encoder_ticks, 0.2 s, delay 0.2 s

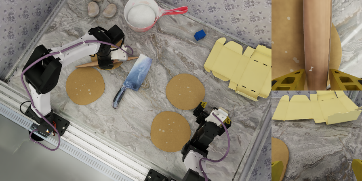R joints -1 89 20 42 7 1, 375 -332 68, 89 -14 -44, -13 -99 5, 93. L joints -18 116 82 -56 0 36, 356 200 24, -1 0 -100, -79 -62 1, 31. Camera 104 -94 1062, 18 10 -98, 48 -88 0
2035,3056,2278,2530,2129,2056,93,1841,3369,2985,1408,2052,2457,31

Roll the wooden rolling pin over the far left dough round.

2035,3056,2278,2530,2129,2056,93,1897,3423,3064,1383,2052,2529,38
